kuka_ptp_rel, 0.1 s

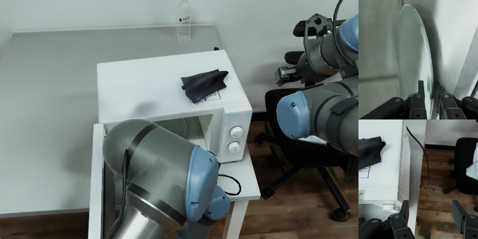R joints -74 -81 -127 -27 85 8, 533 -342 387, 57 7 -82, 11 -99 -1, 57. L joints -128 -161 -95 39 146 56, 581 -18 62, 86 38 -34, -31 -14 -94, 14. Camera -122 -3 961, 68 -5 -73, -8 -100 0

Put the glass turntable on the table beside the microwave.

R: GRIP(56.4)
L: PTP_REL {A1 0.17, A2 -0.05, A3 0.17, A4 0.03, A5 -0.13, A6 0.18}
L: GRIP(14.2)
